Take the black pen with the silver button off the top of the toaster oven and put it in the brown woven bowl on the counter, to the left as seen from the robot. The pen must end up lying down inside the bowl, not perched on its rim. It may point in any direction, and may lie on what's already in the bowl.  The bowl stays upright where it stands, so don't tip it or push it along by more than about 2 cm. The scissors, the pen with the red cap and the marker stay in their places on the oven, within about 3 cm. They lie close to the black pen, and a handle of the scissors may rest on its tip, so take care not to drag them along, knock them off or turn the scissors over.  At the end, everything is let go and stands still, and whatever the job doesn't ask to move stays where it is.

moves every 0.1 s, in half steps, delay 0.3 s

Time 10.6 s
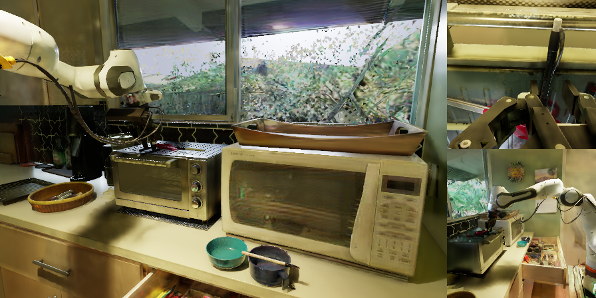C511 R432546490511595529406500535033e381486358

R501514506504504499500
R501516504504504499500
R501516504504504499500
R501518504504504499500
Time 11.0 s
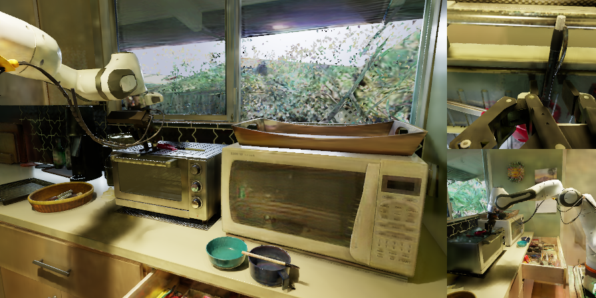C511 R432548491511595530406500535033e381487359

R498514502504504499500
R498514502504504499500
R498514500504504499500
R498514500504504499500
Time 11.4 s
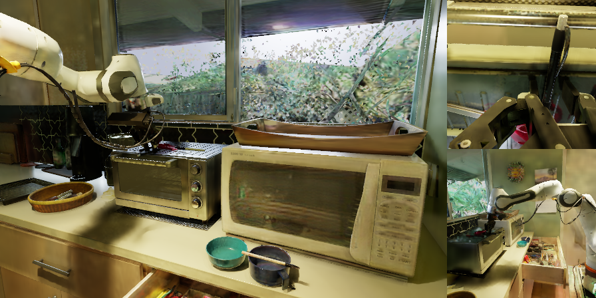C511 R432549491511595530406500535033e382487359

R498514500504504499500
R498514500
R497514496
R497514494
R497514492
R496514490
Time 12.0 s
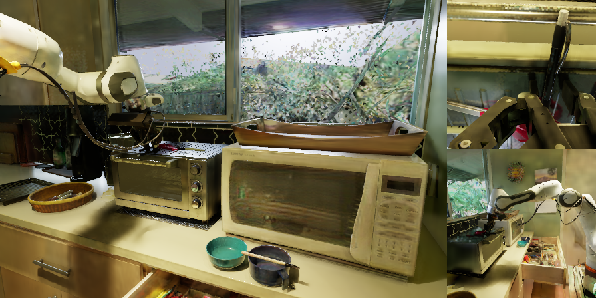C511 R433549492512594532407500536033e382487359

R496514490498504500468
R496514490498504500468
R496516490498504500471
R496516490498504500480
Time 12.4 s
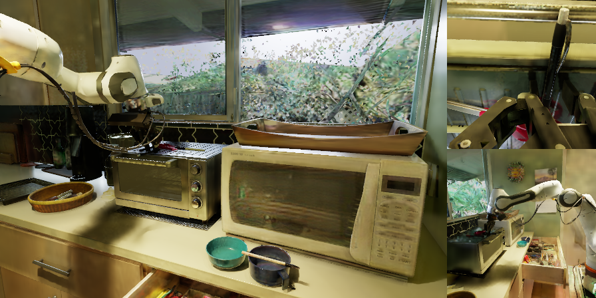C511 R433549493512594532407500536030e382487359

R498518488498504500490
R496518488498502500491
R495508483496502501491
R492496475496502501491
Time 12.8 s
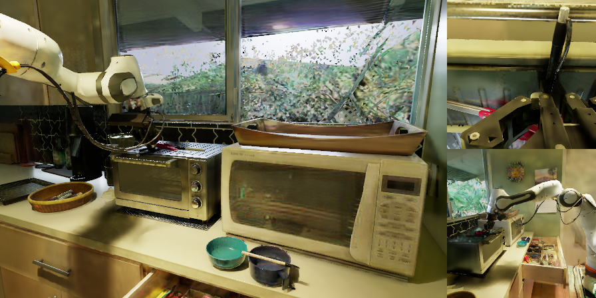C511 R432549493513594533407500537010e381487359

R488496465
R483494454
R475484445
R470474438
